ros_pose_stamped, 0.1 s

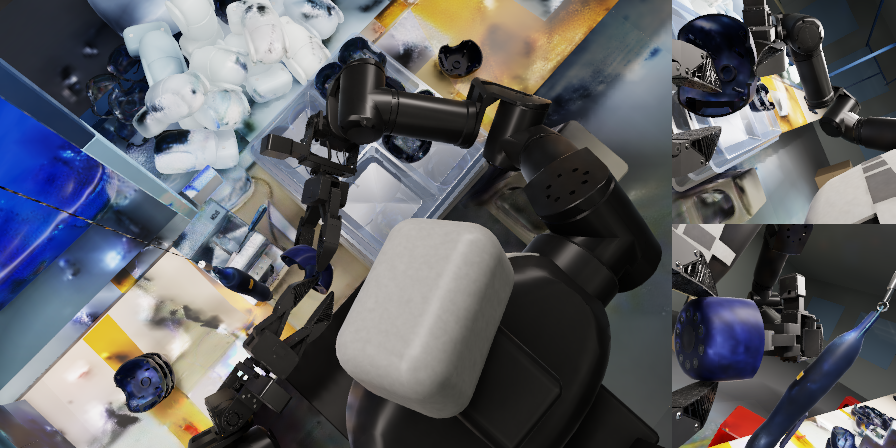R 247 21 245, -54 84 -4, 40 21 -89, 77. L 211 32 230, 8 -98 -19, -92 1 -40, 35. Camera 161 48 1112, 12 -13 -98, -74 -68 0
right_pose: {position: {x: 0.2471, y: 0.0209, z: 0.2454}, orientation: {x: -0.627, y: -0.356, z: 0.034, w: 0.692}}
right_gripper: {position: 0.0765}
left_pose: {position: {x: 0.2109, y: 0.0316, z: 0.2298}, orientation: {x: 0.444, y: -0.631, z: 0.547, w: 0.325}}
left_gripper: {position: 0.0347}

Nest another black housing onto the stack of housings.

right_pose: {position: {x: 0.2472, y: 0.0209, z: 0.2453}, orientation: {x: -0.626, y: -0.357, z: 0.034, w: 0.693}}
right_gripper: {position: 0.0642}
left_pose: {position: {x: 0.2110, y: 0.0295, z: 0.2308}, orientation: {x: 0.442, y: -0.631, z: 0.548, w: 0.325}}
left_gripper: {position: 0.0337}
